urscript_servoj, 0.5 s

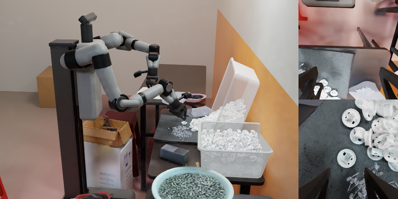R joints -15 2 -38 -98 18 74 6, 485 71 61, 39 31 -87, 64 -77 1, 47. L joints -16 81 -15 -141 -19 -48 -87, 307 185 182, -3 1 -100, -2 100 1, 89. Camera 471 -1757 830, -9 94 -34, 100 9 0
servoj([-0.2583, 0.0387, -0.6555, -1.7132, 0.3202, 1.2986, 0.1033]) # right
rq_move(123) # right
servoj([-0.2802, 1.4113, -0.2663, -2.4606, -0.3378, -0.8346, -1.5168]) # left
rq_move(3) # left

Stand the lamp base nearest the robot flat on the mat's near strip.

servoj([-0.2392, 0.0067, -0.6487, -1.6741, 0.2222, 1.2809, 0.0288]) # right
